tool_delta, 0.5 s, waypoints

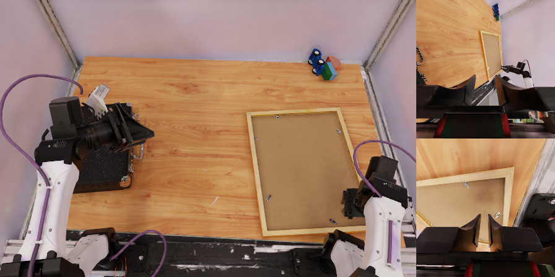R 381 890 304, 26 95 18, -10 22 -97, 19. L -175 697 430, 70 43 57, 61 -78 -15, 51. Camera 950, -1 86 52, 100 2 0

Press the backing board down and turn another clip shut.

R489521499500503504501 L500500500500500500501
